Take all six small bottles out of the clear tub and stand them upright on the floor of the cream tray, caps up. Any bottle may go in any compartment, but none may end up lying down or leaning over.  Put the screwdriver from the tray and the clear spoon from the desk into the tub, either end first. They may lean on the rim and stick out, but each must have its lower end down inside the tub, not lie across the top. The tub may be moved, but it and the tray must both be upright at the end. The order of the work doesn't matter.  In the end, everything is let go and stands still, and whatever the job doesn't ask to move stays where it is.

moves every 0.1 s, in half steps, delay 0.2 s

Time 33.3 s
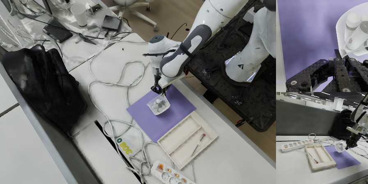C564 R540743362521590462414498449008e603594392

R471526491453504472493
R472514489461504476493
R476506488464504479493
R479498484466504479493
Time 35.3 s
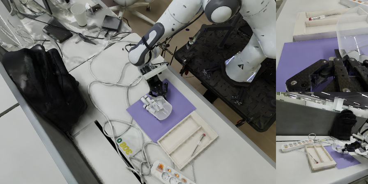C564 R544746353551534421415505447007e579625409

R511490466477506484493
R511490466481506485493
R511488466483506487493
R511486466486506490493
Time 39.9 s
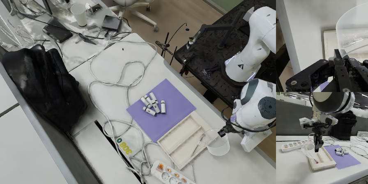C564 R607728308496600508416501446007e642581378

R587574373574496584493e610658233
R570600385568494581493e638678234
R549610401558494572493e648674261
R530610413546490565493e652664295
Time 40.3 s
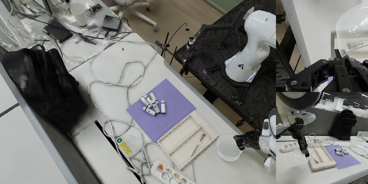C564 R621730300479592533416501445007e641587364

R515596421531490557493e647642341
R504576433520490544493e627616387
R499546446510492527493
R490518458503496513493
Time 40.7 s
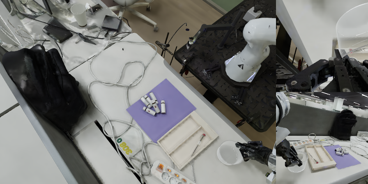C564 R627742295461577550418494443007e651600343

R486498466500498506493
R486498472
R494498476
R501500478
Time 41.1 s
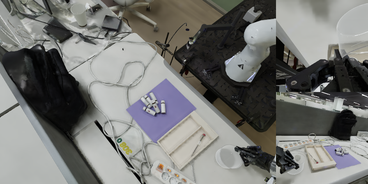C564 R626746291453572551419489442007e660608336

R505500481
R503500488
R501500494
hold
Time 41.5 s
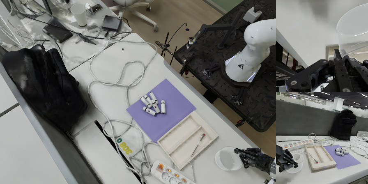C564 R626746289453572551420488442007e660609336

hold
hold
hold
R500498502498500500523
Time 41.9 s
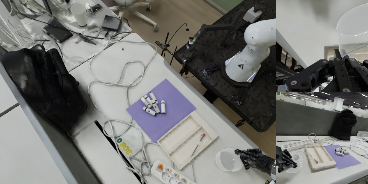C564 R626747288452572551420489441007e661610335

R501498502498500500523
R501498502498500500522
R501498502498500500513e530500505
R504486499e537496509
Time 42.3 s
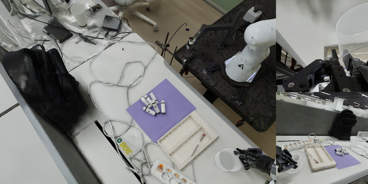C564 R626746288452572551420489441022e662610335

R508476494
R518458486
R521436481
R519422480e523472531
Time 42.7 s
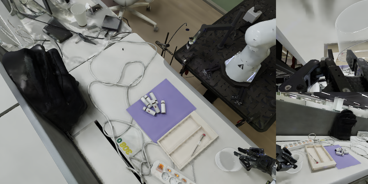C564 R626744288452571551420488441031e666609336

R519416480e525470531
R490442483491508494500
R462470486484514490500
R415494487471524483500
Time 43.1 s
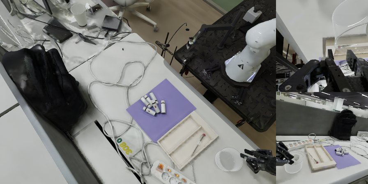C564 R629735284452572550420488441031e668606339

R380508485460530478500e442468518
R357512485451536471500e427466521
R353510486448538470500
R355510485446540470500
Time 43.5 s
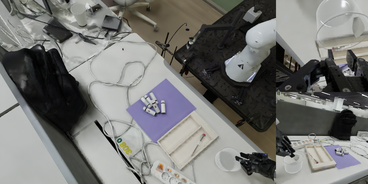C564 R618733280462582544413486452031e664603341

R358510483444540469500
R363510480444540469500
R367510479446540470500
R398508481454532476500
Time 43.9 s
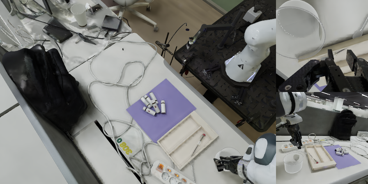C564 R594735276483595526404490474031e652601342

R424506481464524481500
R457502481474516487500
R479500478482510491500
R492498482489506495500
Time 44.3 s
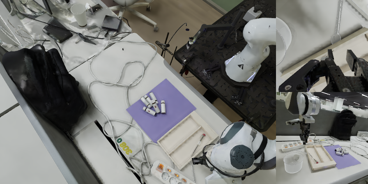C564 R576737275497600506400497492031e640601343

R500500485492502498500
R500500490
R500500494
R497500495
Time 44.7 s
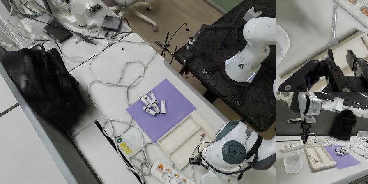C564 R575737274499600502400499495031e638601344

R497500497
hold
hold
hold
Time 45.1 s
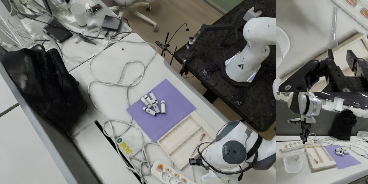C564 R575737273499600501400499495031e637601344

hold
R504498501
hold
R503502503
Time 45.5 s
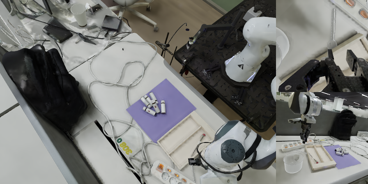C564 R574737273500600500400500496031e636601344

R501502504
R501502504
R501520496502500500495
R499540487502500500495
R499572473
R494600459500498500500
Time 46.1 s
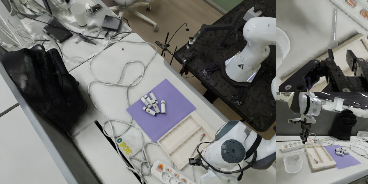C564 R575737273500600500400500495028e636601344

R487614453
R481618452
R479602460
R482586467
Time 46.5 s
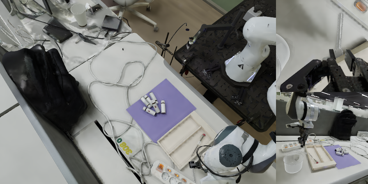C564 R577747270501600500400501495026e635607339

R482566473
R485552478
R486536480
R488526483
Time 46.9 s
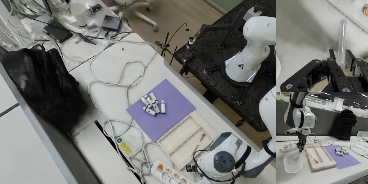C564 R576758268500600500400500494026e633615334

R490520483
R491518485
R491516485
R492516490
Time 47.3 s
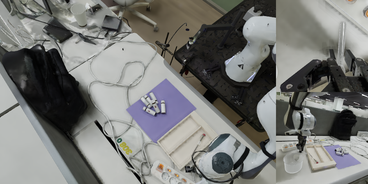C564 R575760267500600500400500494026e632617333

R494512492502498500475
R497506495502498500475
R498502500502498500478
R501504504502500499488
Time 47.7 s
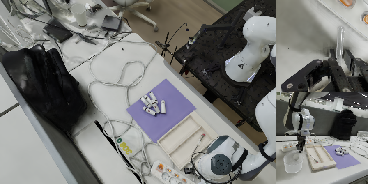C564 R574761265500600500400500494018e631619332

R514502503502500499490
R525502500502500499490
R538500497502500499490
R551498494
R559494494
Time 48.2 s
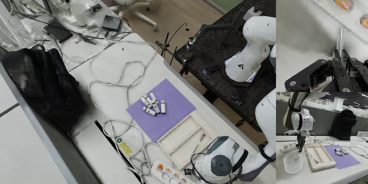C564 R574762264500600499400500494011e632619332

R561488495
R558466500
R550444504
R540420512502506500490
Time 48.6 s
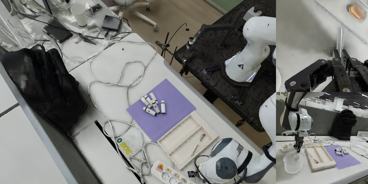C564 R579761262500600499400500491011e634619331

R529398517502506500490
R521402524504506501490
R517416529506506500490
R515442532506504501490
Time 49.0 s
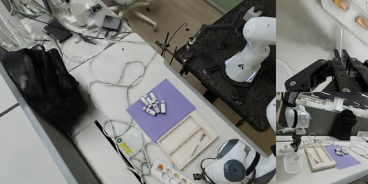C564 R583755259500600498400500491011e636616332

R515462532506504501490
R513474530505504503490
R514478528505504503490
R512476526505504503490
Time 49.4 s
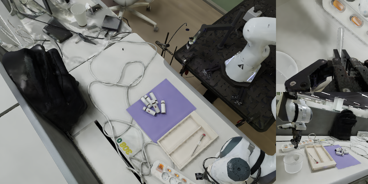C564 R583749259501600498400501492011e637611335

R511476523505504503490
R509476521503504503490
R508482516
R505488512
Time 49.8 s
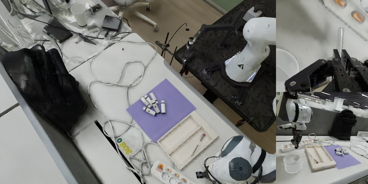C564 R584748261500600499400500493011e638610336

R502496507
hold
R497504497
R497506495
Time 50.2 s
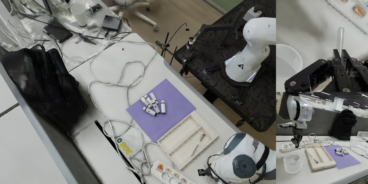C564 R585746263500600500400500494011e639607338

R497504495
R497504495
R497504495
R497504495
R497504495
R497504495
R505480497495494497490
R513454499489486493490
R528408505479476486490
R544366513470466480490
R562356524459458473490
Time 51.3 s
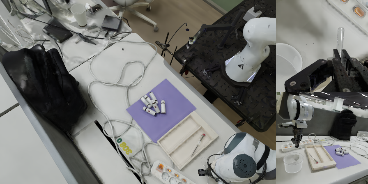C564 R585744262500600499400500491011e639605339

R574362535452452469490
R588400545445444466490
R589436549443440465490
R570466542455452474490
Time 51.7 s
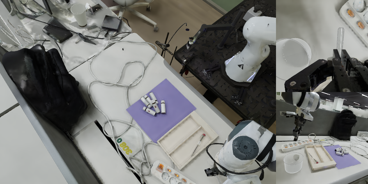C564 R591727262513598483405508471011e637595351

R568482540450450475490
R574488535447446474490
R582498535439442470490
R583508537437440470490
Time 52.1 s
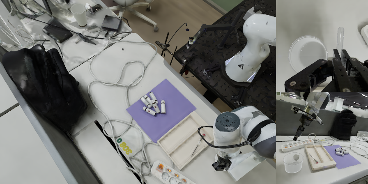C564 R602722267535588467417512445011e634590360

R566534531446452476490
R552560521457464481490
R533584508472480489490
R519598499483490494490
